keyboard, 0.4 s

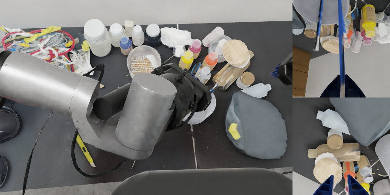R 309 680 231, -14 98 11, -72 -3 -69, 17. L 110 657 204, 41 78 47, -80 6 60, 5. Camera 885, 0 97 23, 100 0 0

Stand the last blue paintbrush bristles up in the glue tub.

L> d42 f5 w9 i7 e5 l3 x5
